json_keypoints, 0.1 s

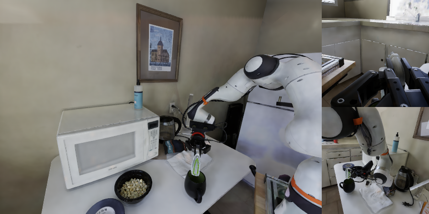R 373 11 225, -36 93 1, 93 36 2, 19. Camera 210 545 606, 57 -77 -29, -80 -60 4
{"arm": {"points": [416.9, -100.3, 223.8, 355.3, 4.4, 224.9, 391.3, 18.5, 225.5]}}

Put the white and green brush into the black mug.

{"arm": {"points": [414.8, -102.0, 226.7, 359.1, 4.8, 227.3, 377.6, 12.5, 227.3]}}
